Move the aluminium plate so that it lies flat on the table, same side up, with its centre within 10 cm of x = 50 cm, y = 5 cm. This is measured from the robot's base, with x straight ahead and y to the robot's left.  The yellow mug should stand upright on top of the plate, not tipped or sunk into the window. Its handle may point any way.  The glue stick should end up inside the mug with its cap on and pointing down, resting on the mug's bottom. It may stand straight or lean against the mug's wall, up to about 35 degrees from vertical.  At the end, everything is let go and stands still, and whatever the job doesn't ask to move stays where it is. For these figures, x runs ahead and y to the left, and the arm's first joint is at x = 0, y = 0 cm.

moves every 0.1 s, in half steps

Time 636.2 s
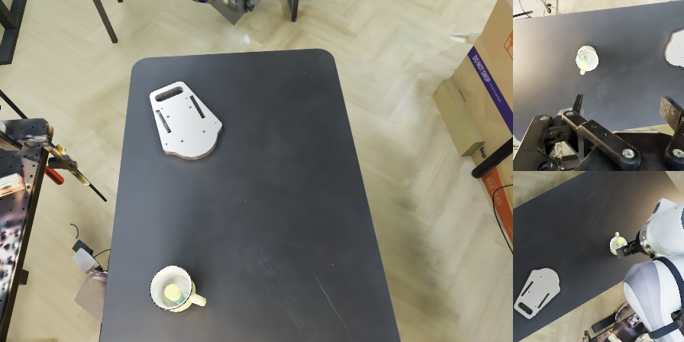C562 R426593292514599505503494600084e298525304

R503508512500498500460
R507516525500496500460
R509534549498494501460
R512548569498492501464
R513548571500494500474
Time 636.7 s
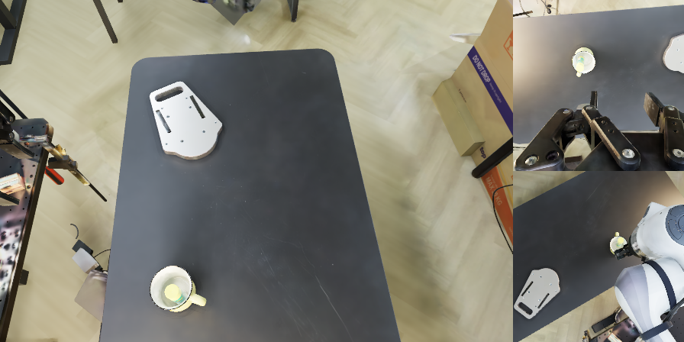C562 R427597298512599504499496600050e299525304

R511552576500494500483
R508554580502494499492
R506556585502494499500
R506546570
R504546571502496499500
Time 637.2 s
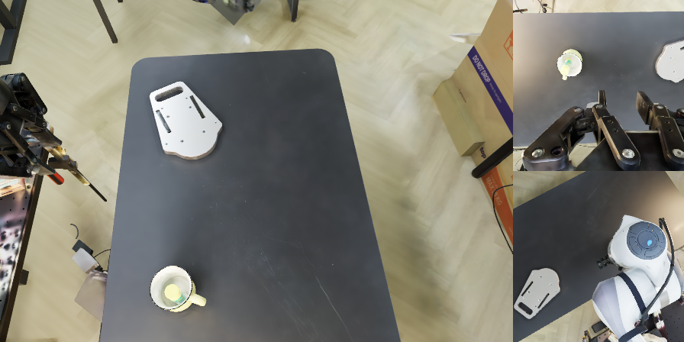C562 R427607310510599503494497600037e301524305

R504548575
R503554584502496499500
R504548571
R503550573502496499500
R504550575504496498500
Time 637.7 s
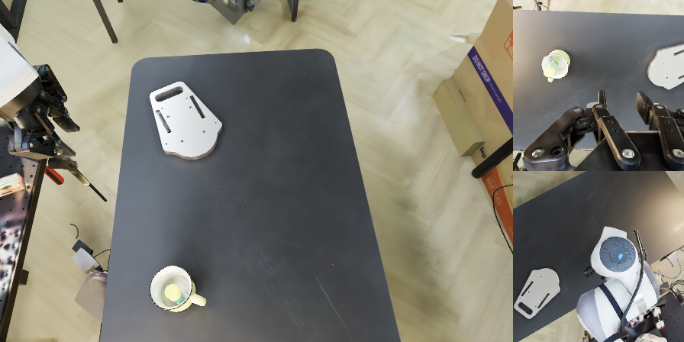C562 R427616322509600503489498599037e305523306

R503556584504494498500
R502546572
R503548573503496501500
R502550576503496501500
R503556584503494501500
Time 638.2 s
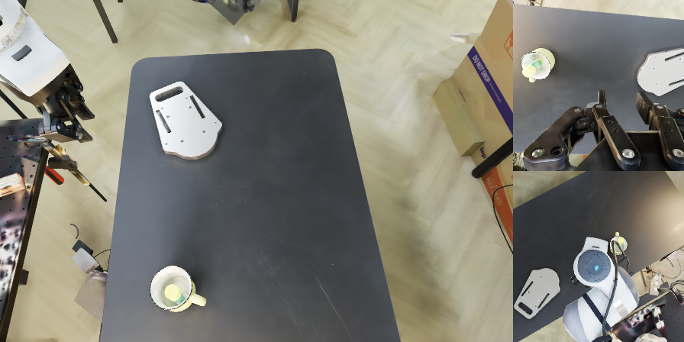C562 R427624335508600503484499599037e310522307

R502548572
R503550573502496499500
R502552576502496499500
R501556585503496501500
R500548572
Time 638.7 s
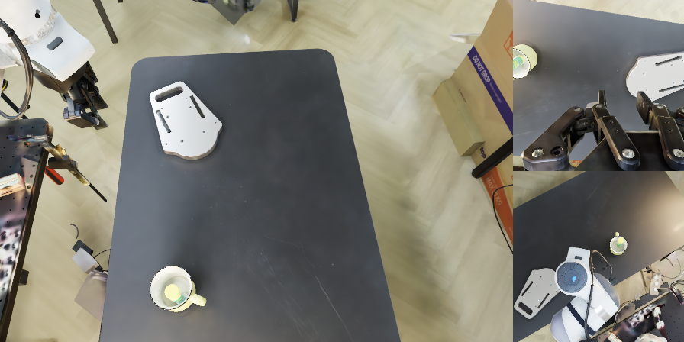C562 R427634347507600502479499598037e318521310

R503548573503498501500
R504550577503496501500
R506552585503494501500
R507544574
R509544577501496502500
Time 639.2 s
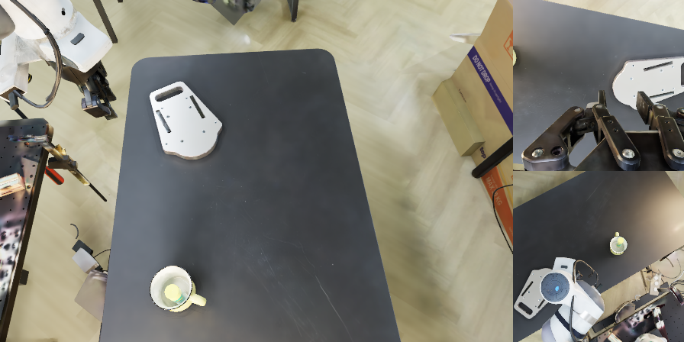C562 R425643359506600503474499597037e326522313

R512548578500496500500
R511552587500494500500
R511544572
R511548572498494501500
R514548573
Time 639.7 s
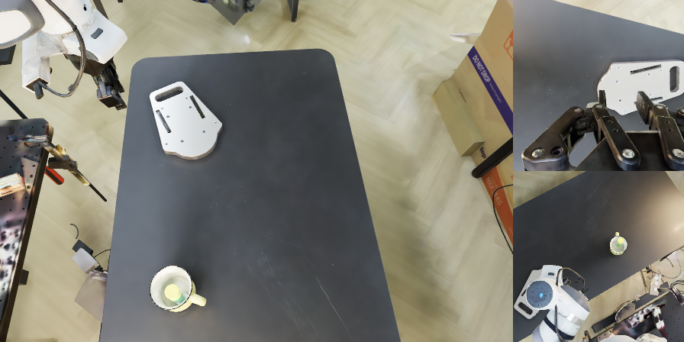C562 R425652372504600503470499595037e336523317

R513554582497494499500
R513546571
R513548576500494500500
R513550577500494500500
R514554584499492498500
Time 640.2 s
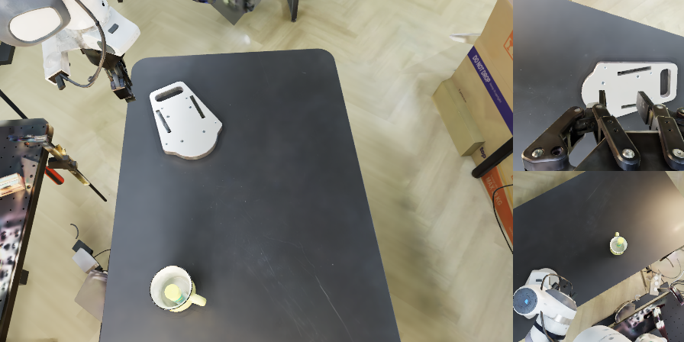C562 R425660384503600502465499594037e347527323

R513546571
R511548576498494501500
R512550578498494501500
R513554586498494501500
R512546574
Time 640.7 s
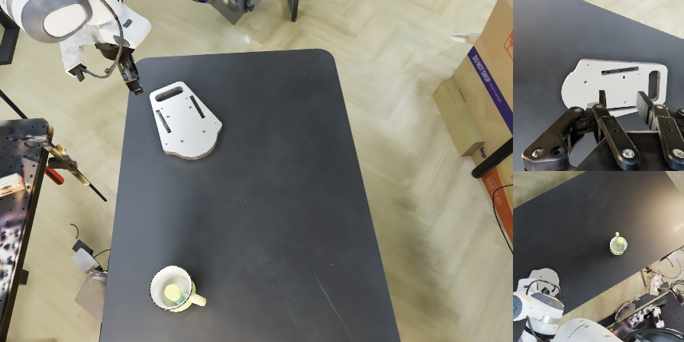C562 R424669396502600501461500592037e357532329

R513550576499496498500
R513552577499494498500
R514556584499492498500
R515546570
R515550572499496498500
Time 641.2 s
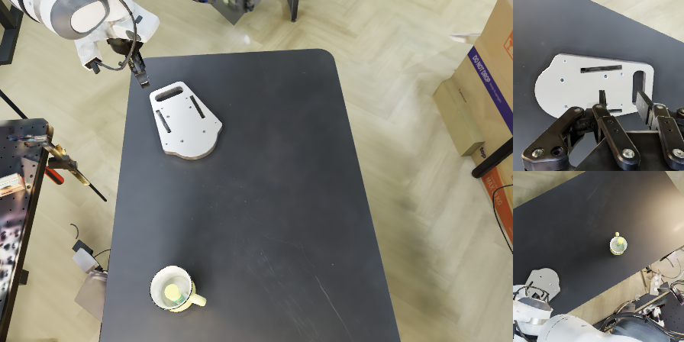C562 R423678409500600501456499590037e365540336

R518552573497494499500
R520556581497494497500
R517546567497496497500
R517552567497496497500
R517556567495496498500
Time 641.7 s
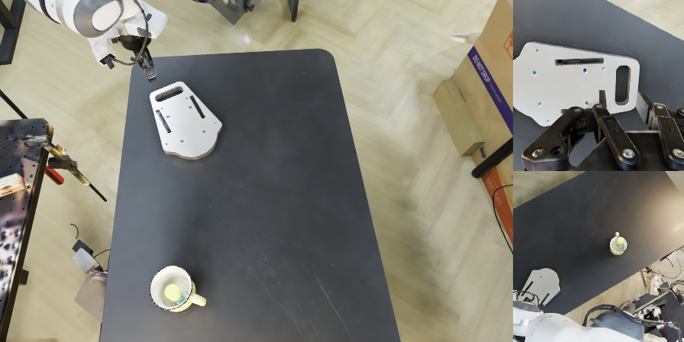C562 R424687421499600502452498588037e371549344

R517560571495494498500
R517548556495496498500
R515558552495498498500
R516562545495500498500
R517562543494500496500
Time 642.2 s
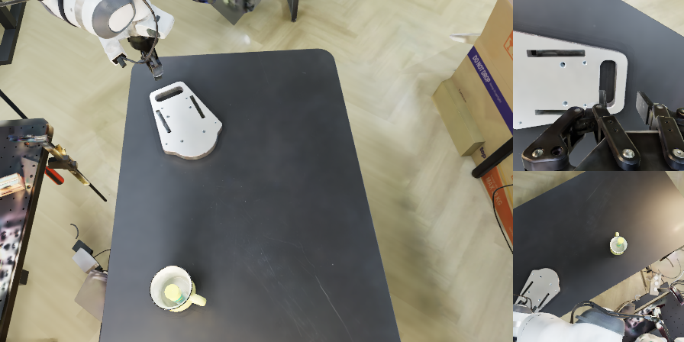C562 R423697431498600501449498586037e375559351

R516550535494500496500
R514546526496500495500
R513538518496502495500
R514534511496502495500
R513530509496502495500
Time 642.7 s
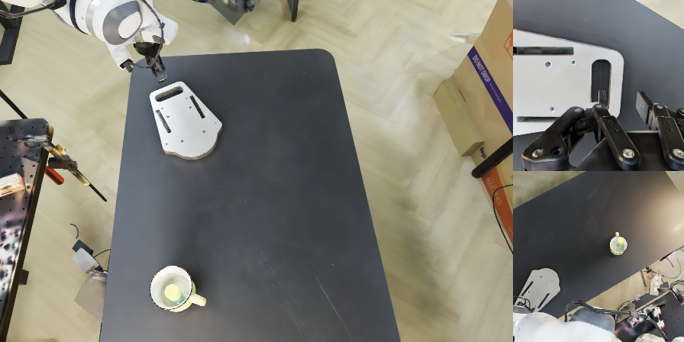C562 R423706435497600500449498586037e377566356

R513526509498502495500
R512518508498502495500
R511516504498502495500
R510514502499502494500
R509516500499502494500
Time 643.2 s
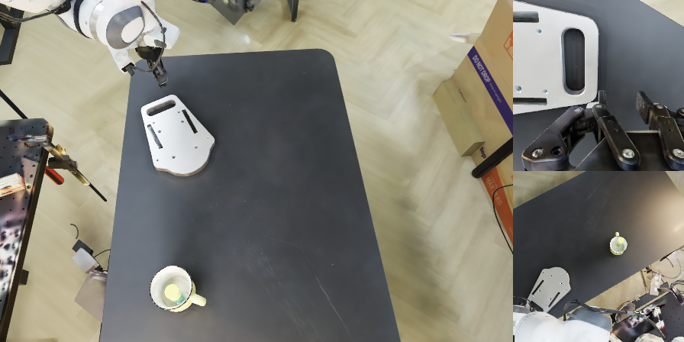C562 R423709435497600500449499586037e378569357

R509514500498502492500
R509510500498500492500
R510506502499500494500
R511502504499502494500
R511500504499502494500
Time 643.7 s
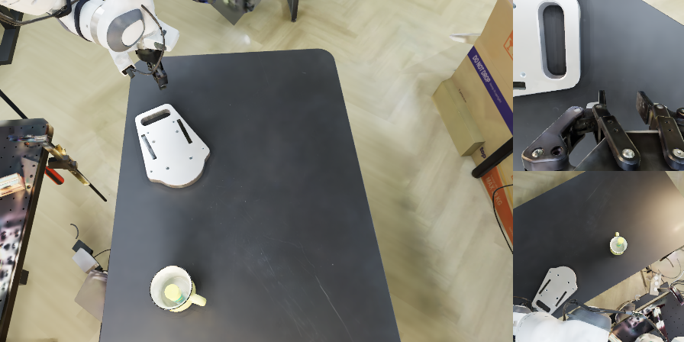C562 R423711435497600499449499586037e378570358

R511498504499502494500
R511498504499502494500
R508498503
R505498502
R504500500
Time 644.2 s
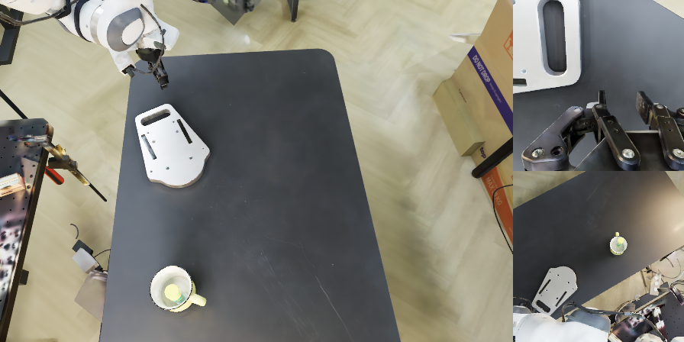C562 R424711435500600499450501586037e377570358

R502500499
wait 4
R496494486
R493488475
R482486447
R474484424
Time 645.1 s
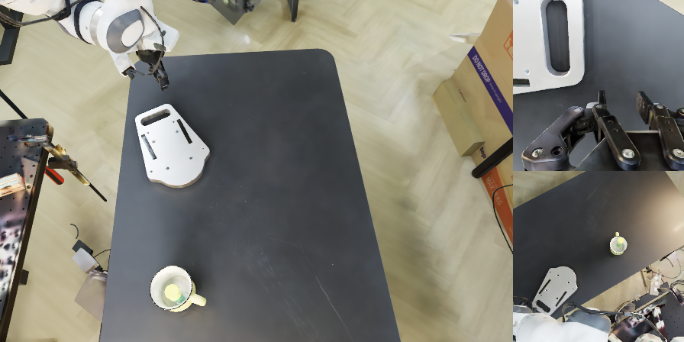C562 R424712433501600499450501586037e377569358

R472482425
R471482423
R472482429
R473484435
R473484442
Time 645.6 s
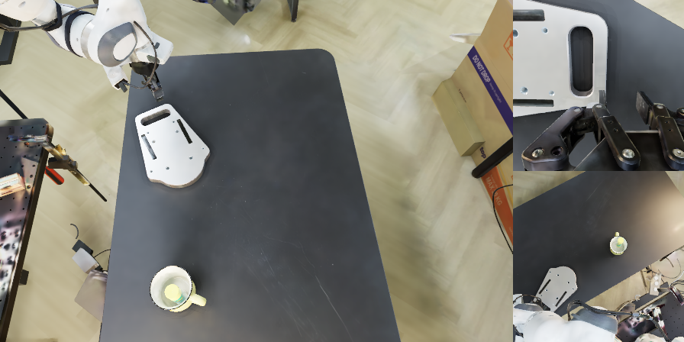C562 R421712423501600499450501587037e377564354

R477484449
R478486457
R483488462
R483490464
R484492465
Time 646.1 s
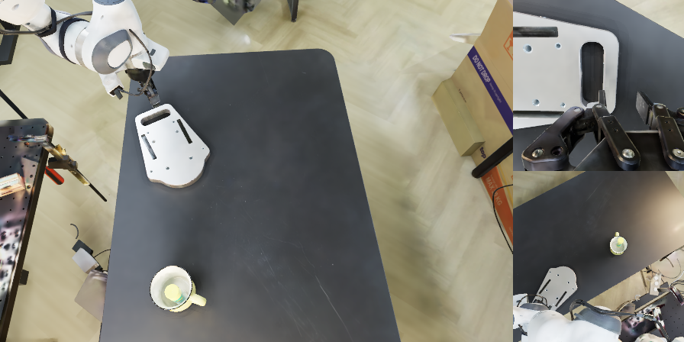C562 R419712418501600499450501587037e376562353

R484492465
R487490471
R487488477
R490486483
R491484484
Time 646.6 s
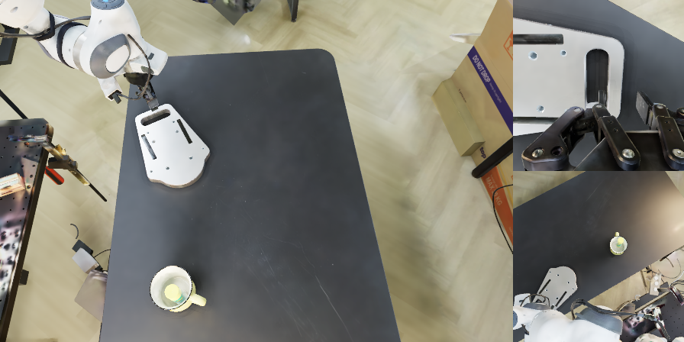C562 R419713416500600499450501587037e376561352

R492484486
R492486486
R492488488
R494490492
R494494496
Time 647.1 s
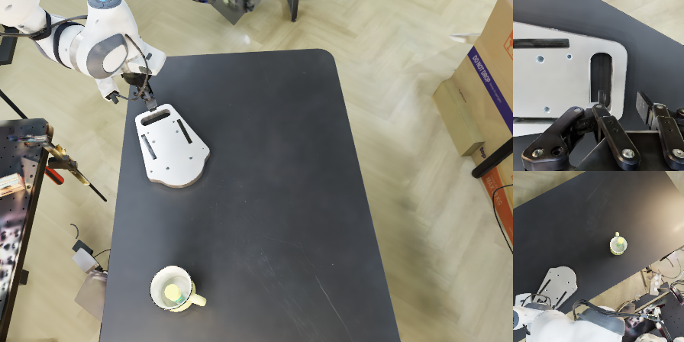C562 R418711414501600499450502587037e376559351

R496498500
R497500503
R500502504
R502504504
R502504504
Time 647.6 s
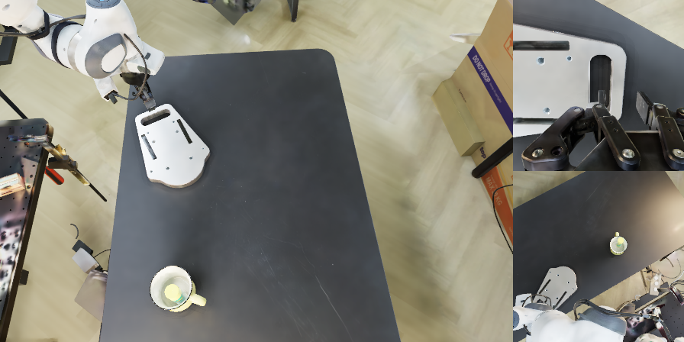C562 R417711414500600499450501587037e376559350

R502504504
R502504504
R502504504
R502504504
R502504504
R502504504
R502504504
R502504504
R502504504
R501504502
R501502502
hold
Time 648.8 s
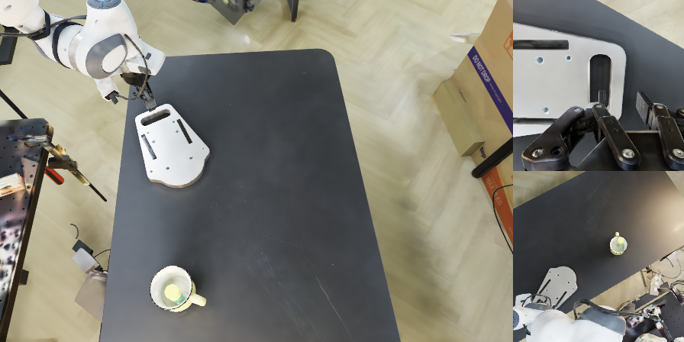C562 R418711414500600499450501586037e376559351

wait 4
R501504502
R503508503
R503518503
R502528504
R502536504
R502540505
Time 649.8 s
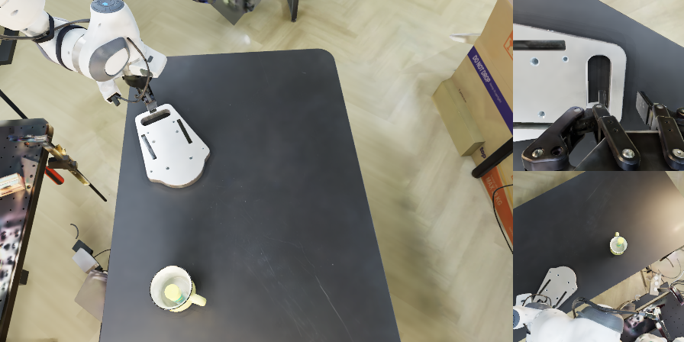C562 R417714415499600499450500587037e377562352

R504540505
R506536504
R507532501
R509526500
R508524498
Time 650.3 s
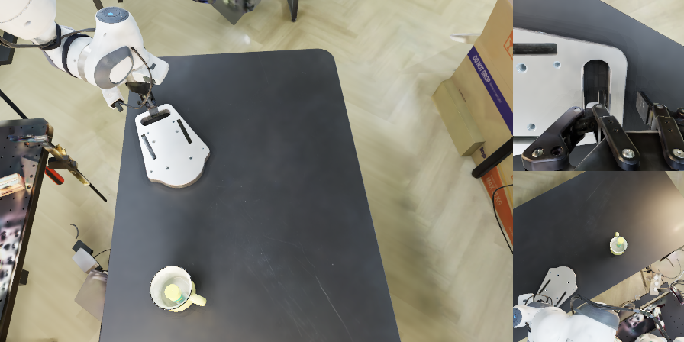C562 R417720415498600500450499587037e379566353

R508522498
R507518497
R505516496
R506510495
R507506497
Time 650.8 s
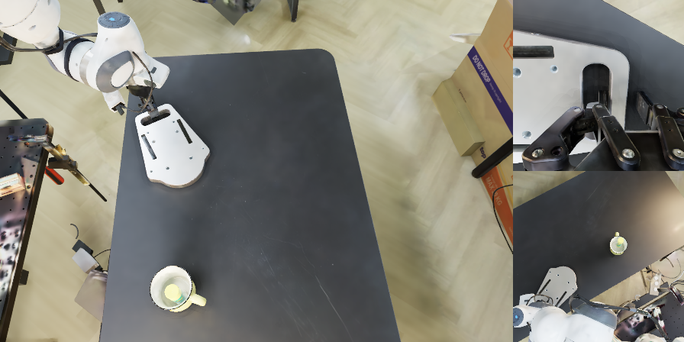C562 R416723415498600500450499587037e380568354

R507504497
R509502496
R507502497
R507502497
R505502498
hold
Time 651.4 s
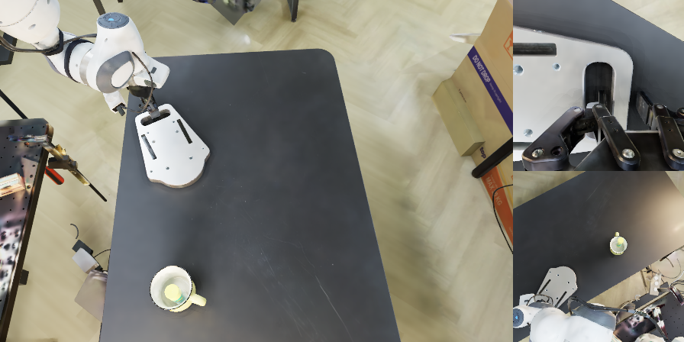C562 R417724415499600499449500586037e379568355

hold
hold
R502498499500504500463
R500498500500504500463
R500498500500504500465
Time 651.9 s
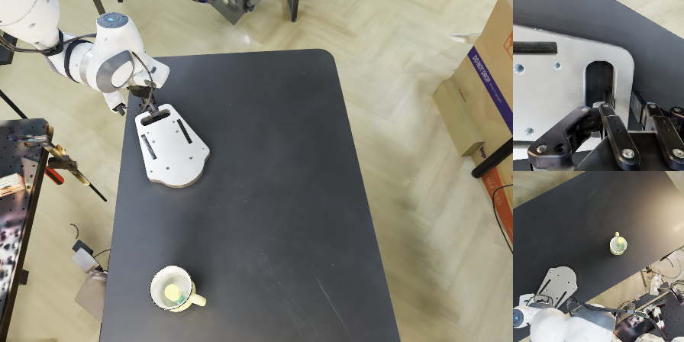C562 R418724415500600499450501586022e379568355

R500500500500502500475
R498500501500502500480
R498500501500502500480
R498500501500502500480
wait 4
R497494499501500502490
R497490497503500503490
R497482497507500506490
R497472497510500507490
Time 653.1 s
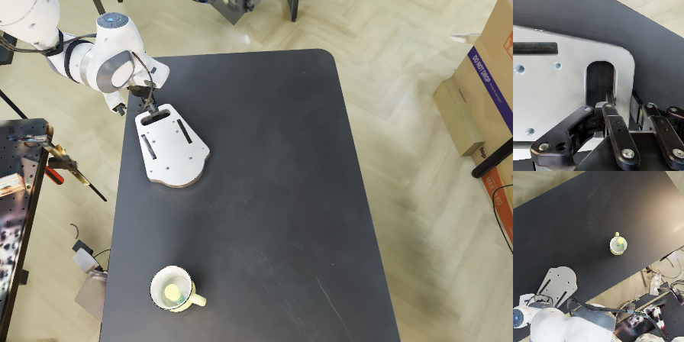C562 R418724415500600499450501587020e379568355

R497468497512500508490
R499464498512500508490
R499466498510498507490
R499466498507496506490
R497468497506496504490
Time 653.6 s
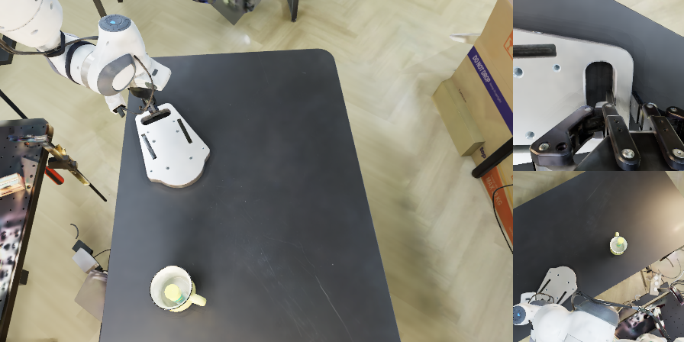C562 R418723415498600503453497588020e381568352

R497470497506494504490
R497470497506494504490
R497470497503494503490
R497470497503494503490
R498474496
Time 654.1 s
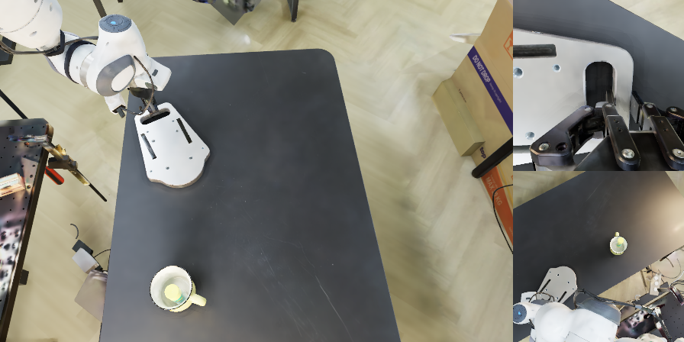C562 R418722415497600504452495588020e382567351

R499478498
R502484499
R503490501
R503494503
R503498503
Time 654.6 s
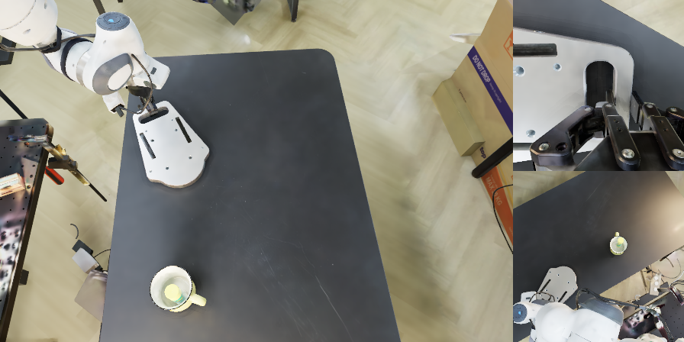C562 R417719414496600505451494587020e381565349

R503500503
R503502503
R503502503
R503502503
R505500496
R505498491
R508498479
R510496465
R514496445
R518496428
R521496411
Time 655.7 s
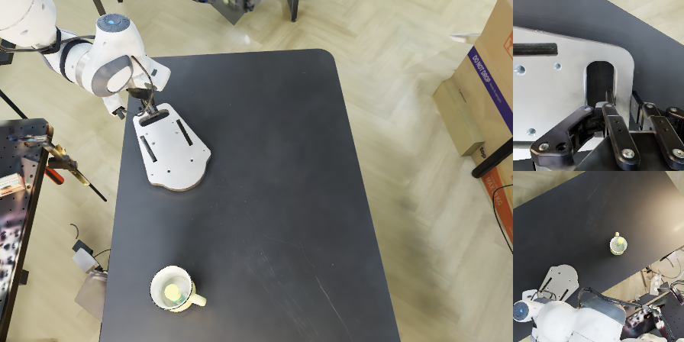C562 R419718410496600504449495586020e381564348

R523498401
R521500396
R516502396
R514502397
R511504398
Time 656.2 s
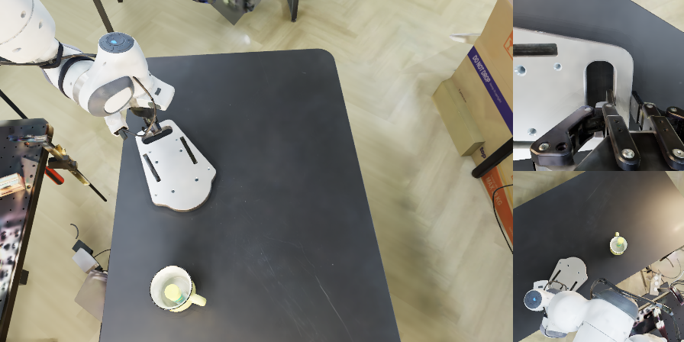C562 R423718394496600504449495586020e384560340

R512502400
R512502402
R513504404
R512504406
R508504430
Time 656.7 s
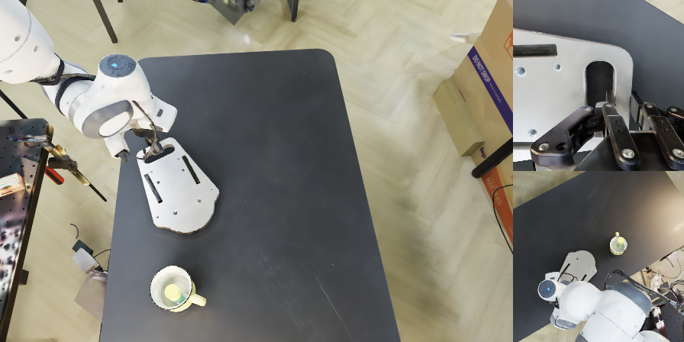C562 R426718379496600504450495586020e386558333

R507506438
R504508446
R502508457
R504512456500502496490
R503514459
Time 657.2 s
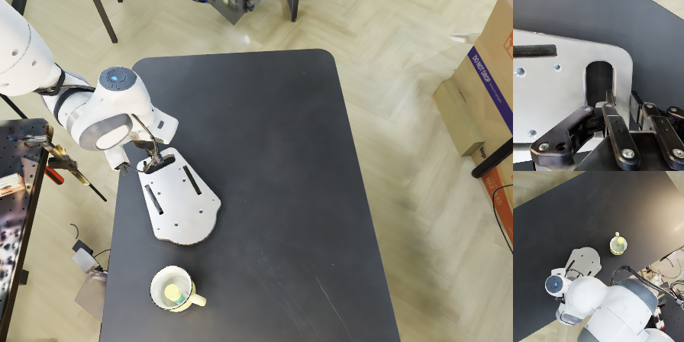C562 R427719372496600504450495586020e387558330

R504514461498502496490
R502518466498502495490
R502520471496502495490
R501520478496502495490
R499522483496502495490
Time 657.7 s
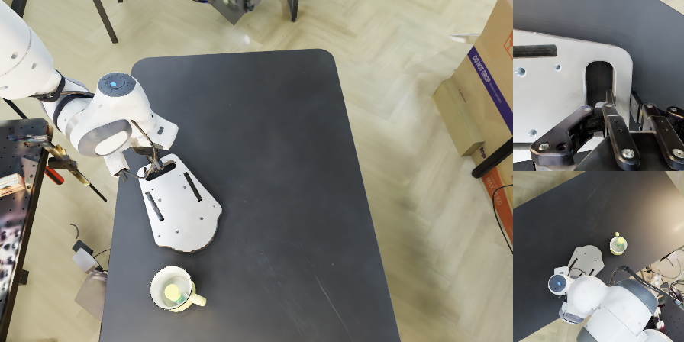C562 R428720367497600501449498586020e386558330

R499526489496502495490
R498526490498504495490
R500526491498504495490
R501522493498504495490
R501520493500504496490
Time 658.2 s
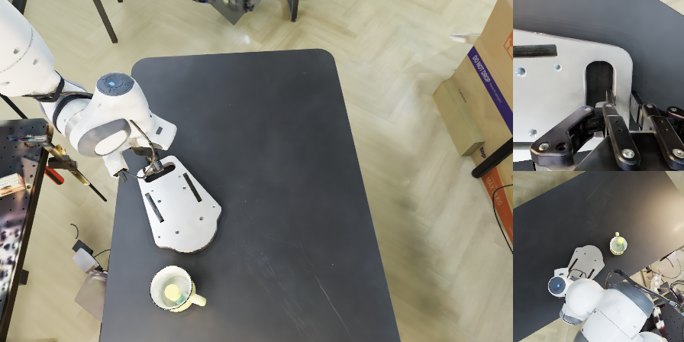C562 R427721367498600499448500586020e386559333

R501518493500506496490
R501516493501506497490
R501516493501506497490
R501516493
R499516494
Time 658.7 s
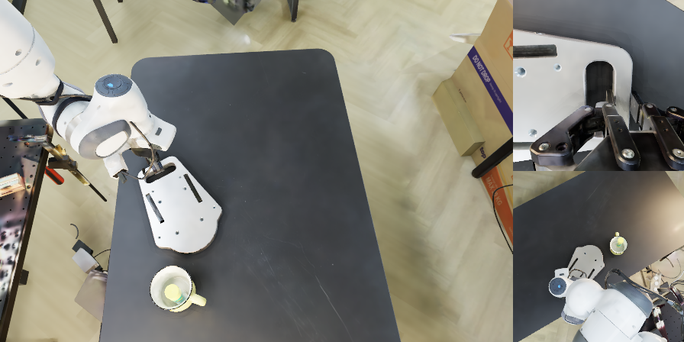C562 R428722366500600499449501586020e386559333

R498512495
R497510499
R498506501
R498506501
R498506501
